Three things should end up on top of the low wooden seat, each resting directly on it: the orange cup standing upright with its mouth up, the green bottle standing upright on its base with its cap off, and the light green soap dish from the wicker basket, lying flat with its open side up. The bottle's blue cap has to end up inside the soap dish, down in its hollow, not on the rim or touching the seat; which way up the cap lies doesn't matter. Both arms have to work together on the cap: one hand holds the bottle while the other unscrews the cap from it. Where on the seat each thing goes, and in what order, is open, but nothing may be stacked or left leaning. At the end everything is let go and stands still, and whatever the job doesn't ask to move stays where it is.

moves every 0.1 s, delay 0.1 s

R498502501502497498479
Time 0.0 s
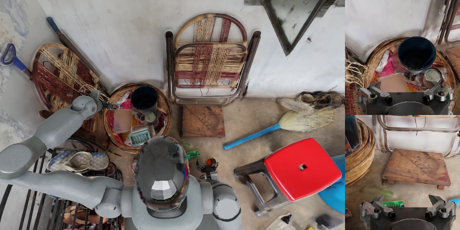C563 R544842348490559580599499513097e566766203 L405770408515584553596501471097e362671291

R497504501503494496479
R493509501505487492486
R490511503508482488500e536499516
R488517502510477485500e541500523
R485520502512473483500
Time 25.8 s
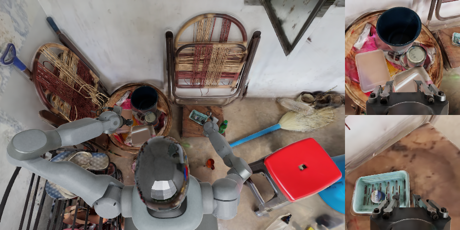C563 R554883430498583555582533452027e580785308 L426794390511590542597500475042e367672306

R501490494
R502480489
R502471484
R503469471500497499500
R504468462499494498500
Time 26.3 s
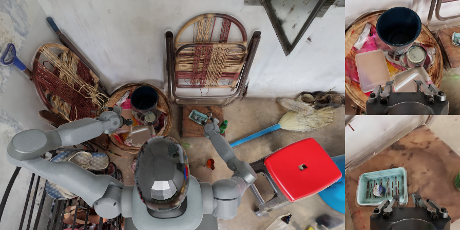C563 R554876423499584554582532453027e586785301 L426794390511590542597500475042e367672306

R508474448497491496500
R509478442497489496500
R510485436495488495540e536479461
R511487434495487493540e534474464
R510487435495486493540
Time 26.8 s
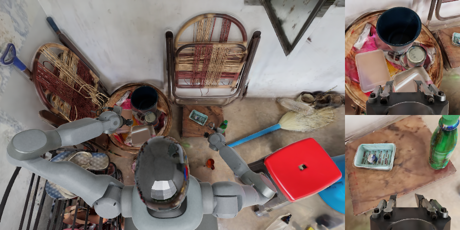C563 R557867393495588547591523466048e603776283 L426794390511590542597500475042e367672306

R511490433494485493525
R511494432493483492513
R511497432492481491500
R510505443493483492500
R509514452493485493500
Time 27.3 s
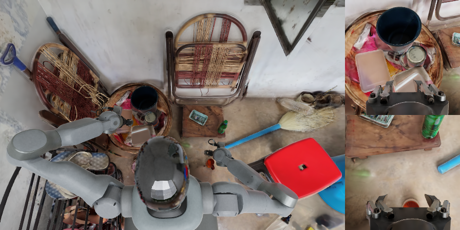C563 R561865357496594533600506495082e618759271 L426794390511590542597500475042e367672306

R506522469495489495500e505489505
R503525483497493497500e501498510
R504522494498497498500
R501518500
R499509504
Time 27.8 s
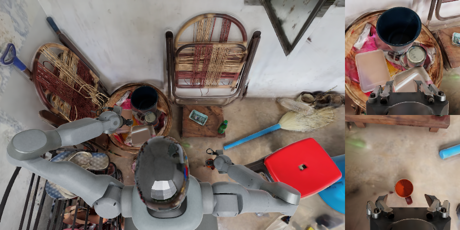C563 R563875348498596527600500506082e619756272 L426794390511590542597500475042e367672306

R499503502
hold
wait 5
R500504501
R499508501500499500500
R499517502500498500500
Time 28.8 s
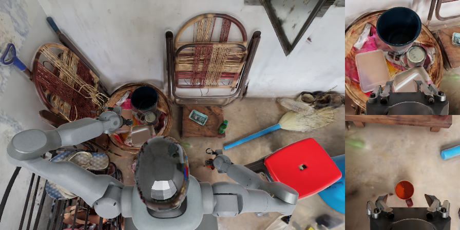C563 R562878349498596527600500507082e618759273 L426794390511590542597500475042e367671306

R499524504500497500500e494508512
R499529504e493510515 Le506492503
R500530504499498500500 Le507491503
R499525501
R500518503
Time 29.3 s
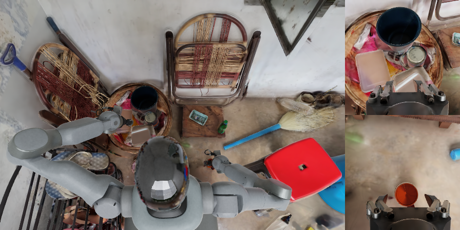C563 R562890351496596526599501511082e615763278 L426794390511590542597500475042e369670307

R499511502
R500507502e499499509
R500503501501500500460e501497508
R502501499500499499460 Le505494502
R502501497499499499460 Le505495502
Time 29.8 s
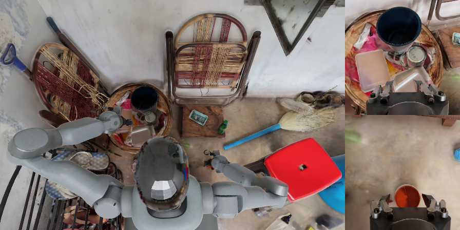C563 R561894353496596527599501512063e613765281 L426794390511590542597500475042e369669307

R501500500500500500460
R501500500500501500460
R501500500500500500460
R501494500 L504501500498501497540
R501489500 L507502499497501495540
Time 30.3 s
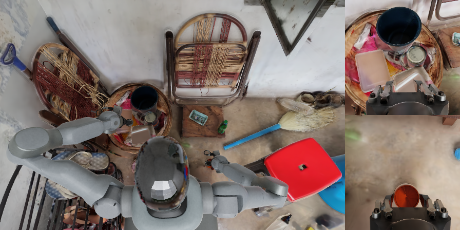C563 R561894352496596526599501512056e614764281 L426794390512590541597499475048e369669307

R499476502502499500490 L512503498496501491539
R497467503505498499490 L520505496494502487520
R491457503510493498490 L524506496492503484509e499507507
R485452503515488497490e516472494 L528506496491504481500e502506512
R479450503520484496490e514473492 L526507495490504481500
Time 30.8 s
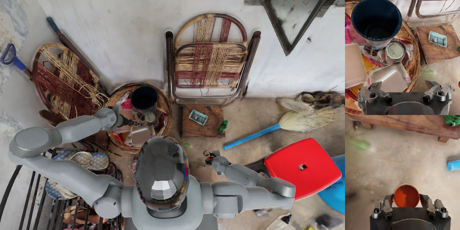C563 R559879354497593537598496519056e618757278 L438796387535589529592473471093e368673309

R475451501524481495490 L525507495490503482500
R473453498524480496490 L527504496490503481500
R473455498524480495490 L528503495490504481500e510511525
R476455500525480494490 L527503495491503481500e514509529
R474457498524480495490 L526504494491503482500
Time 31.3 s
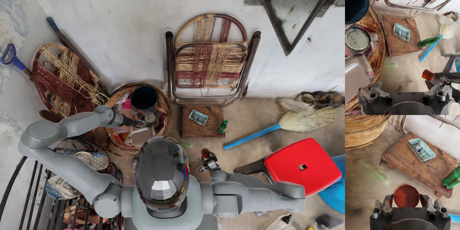C563 R547852358486568572584470545056e623747274 L455798382567574508573437474093e370681319

R477458498525480495490 L526505493490504482500
R477459499525481495490 L528503494490504481500e517524533
R479461499525481494490 L529502494490504481500e522524535
R478459501525481494490 L527504492490504482500
R479460502525481494490e501497496 L528502492491504482500
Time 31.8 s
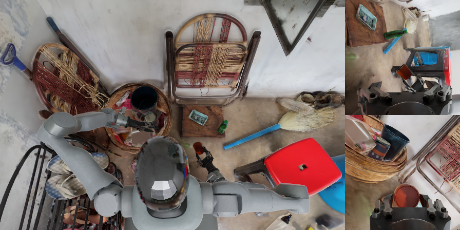C563 R532828359460531586560437550056e625743272 L471798376589545490543411485093e378692334

R479459503526481494490e501498497 L529500492491504481500e524535529
R480459504526481494490 L530499492491504482500e528534528
R480458505527481495490 L529503492492504485500
R483463505524483495490 L529502493494503489500
R485469505520486496490 L531501493496502492500
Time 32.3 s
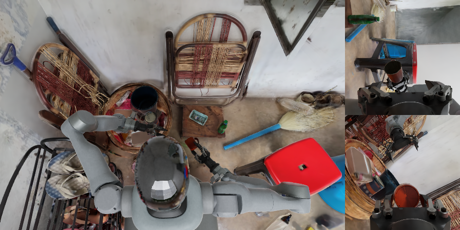C563 R519806358431498572535412531056e625742273 L487797370597513478513401499093e388710346

R489477503514490498490 L528499495498501495500
R493485503510494499490 L524502495
R496492502505497499490 L517501496
R499496503 L513500496
R499498501 L506500498
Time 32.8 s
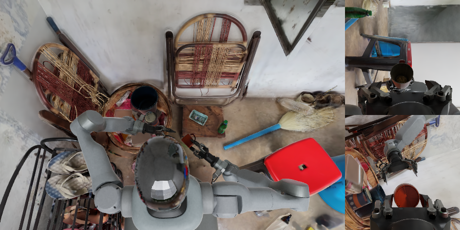C563 R515798359422489561528406518056e625742275 L498797367597506477507400501093e394715349

R500498501 L503500498
R500498501
R500498501
R500498501
hold
hold
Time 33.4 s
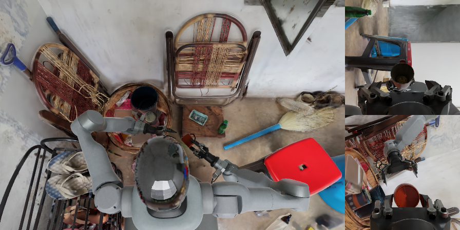C563 R515797359422489561528406518056e625742275 L499797367597506477507400501093e395716349

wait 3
L504501499501500498500
L507501498503500496500
L514501496504500495500
L519501496504499495500
L523500495502500496500
L524501494501500497500
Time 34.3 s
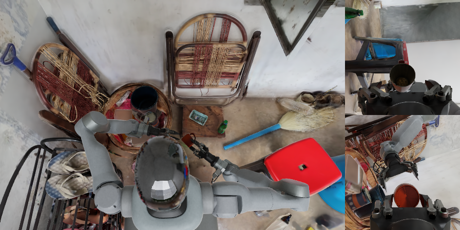C563 R515797359422489561528406518056e625742275 L506798365597500477500400496093e397720350

L520499496
L514499496
L509499499
L506499499
L502500500500500500460
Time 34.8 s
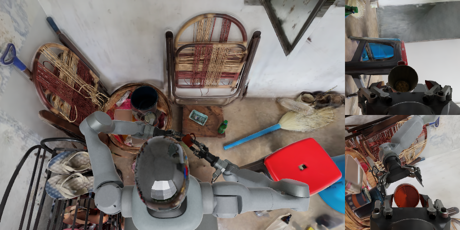C563 R515797359422489561528406518056e625742275 L514798363597499477498400496093e401722352

L501500500500500500460
L500500500500500500460
L500499500500500500460
L500499500500500500460
L500499500500500500460
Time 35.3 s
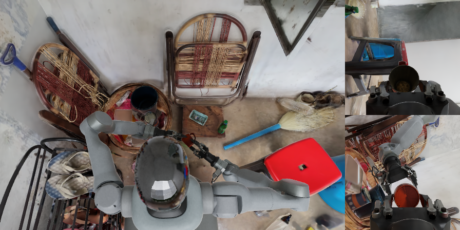C563 R515797359422489561528406518056e625742275 L514798363597499478498400496062e401723352

L500499500500500500460
R500500500500500500523
R500501499500500500522
R504501495500500500519 L499499501
R508501490500500500506 L498500503
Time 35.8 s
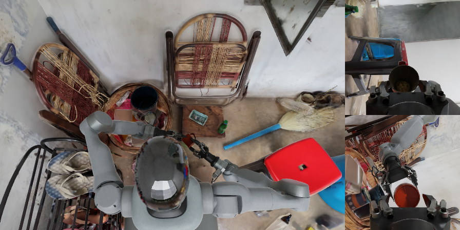C563 R515797359422488561528406518074e625741275 L514798363597499477498400496062e401722352

R518502480 L497503507503500501490
R526503473 L496506510505500503490
R540506468 L497513515510500508490
R549507467 L498520519515501513490
R551509472 L500528524521501517490
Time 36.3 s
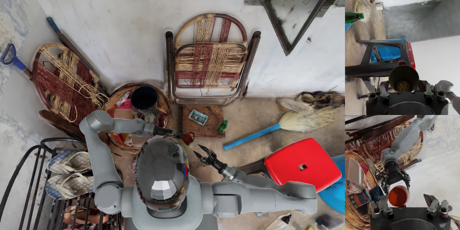C563 R528797347422487561529406517078e627733272 L513802367597509477506401485062e402719353

R548509477 L501535528526501519490
R536507484 L503540529527501520490
R524506489 L505543529526501521490
R511503495 L506545530526501521490
R504502497 L506546532526501521490
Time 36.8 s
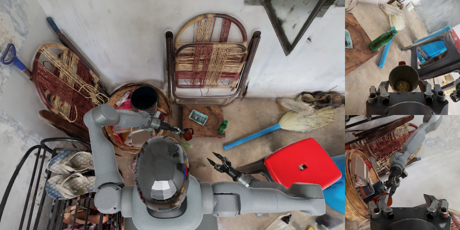C563 R546799338422488561528406518078e629725270 L515826386584555495540433438062e413711356

L507549534525501520490
L508550535525502520490e530519507
L508553537524501519490e528530505
L510551537522500517490
L510547530518501514490
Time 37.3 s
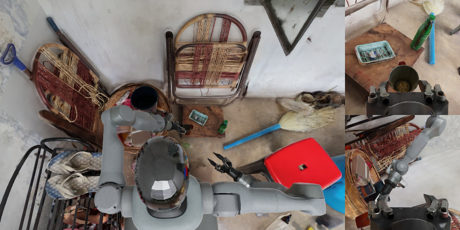C563 R546799338422488561528406518078e629725270 L518850402562576522554480418062e428717358

L506544525514501510490e521543496
L500536518509500506490e504542494
L500528511504498502490
L499516509
L500510505
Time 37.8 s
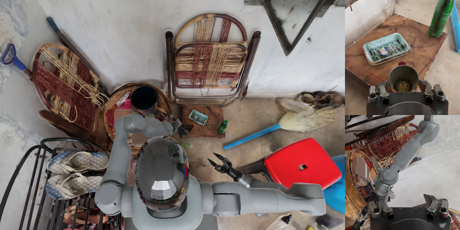C563 R546799338422488561528406518078e629725270 L521870410552578535554501416062e438734357

L500505504e494510498
L499502502e493507498
L498500502
L499500502
L499500502
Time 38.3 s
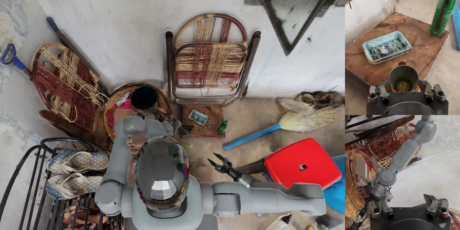C563 R546799338422488561528406518078e629725270 L521871411552578535554502416062e438738356

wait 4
L500503501
L502505501
L503506500
L504506500
L503506500e496512496
L500500500
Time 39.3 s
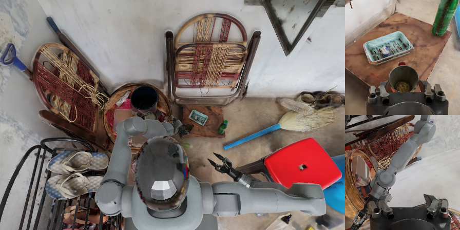C563 R546799338422488561528406518078e629725270 L522872413553577536554502416062e438740355

L500500500500500500490
hold
hold
hold
hold
L501501499500500500528
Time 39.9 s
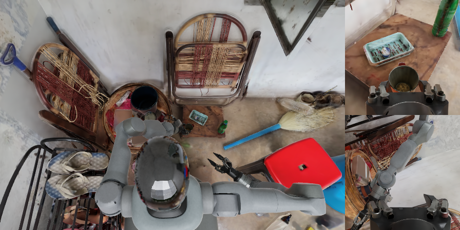C563 R546799338422488561528406518078e629725270 L522872413553577536554503416062e437741355

L500500499500500500528
L500500499500500500524
L500499499500500500507
L497495498
L495490497e485495501
